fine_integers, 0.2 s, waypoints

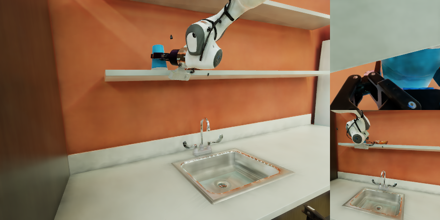R 771 164 588, 90 41 18, -41 91 2, 71. Camera -53 453 421, 92 -36 -13, -37 -93 -5
77067,16448,58775,-2849,13734,3668,7086

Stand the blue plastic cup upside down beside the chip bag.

76614,16522,58542,-2988,13651,3556,8300
